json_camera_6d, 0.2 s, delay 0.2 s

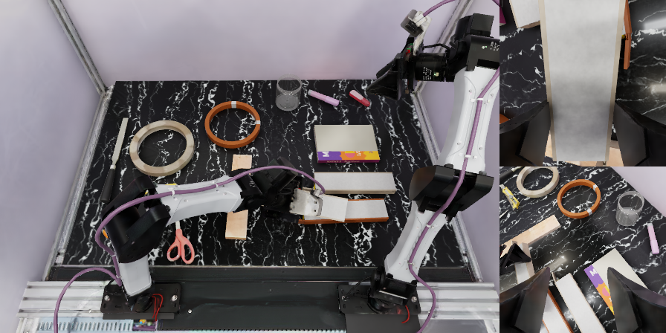R 293 -201 802, -81 -19 56, 53 -64 55, 62. L 96 89 962, 57 18 80, -17 98 -11, 65. Camera 949, -2 -52 -85
{"right": {"position": [0.293, -0.201, 0.802], "rotation": [-0.255, -0.744, -0.617, 0.532, -0.641, 0.553], "gripper": 0.062}, "left": {"position": [0.096, 0.089, 0.962], "rotation": [0.802, 0.071, -0.593, -0.166, 0.980, -0.107], "gripper": 0.065}}

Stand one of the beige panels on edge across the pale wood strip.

{"right": {"position": [0.258, -0.186, 0.827], "rotation": [-0.308, -0.771, -0.558, 0.464, -0.633, 0.619], "gripper": 0.062}, "left": {"position": [0.073, 0.026, 0.950], "rotation": [0.739, 0.239, -0.630, -0.146, 0.970, 0.196], "gripper": 0.024}}
